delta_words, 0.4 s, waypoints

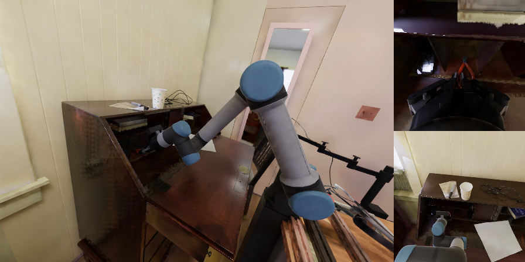R -222 383 645, -69 67 28, 38 0 93, 9. Camera 422, 6 32 95, 98 -17 0

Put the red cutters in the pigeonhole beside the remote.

R left 30 down 8 away 16 tipaway 0 close 9
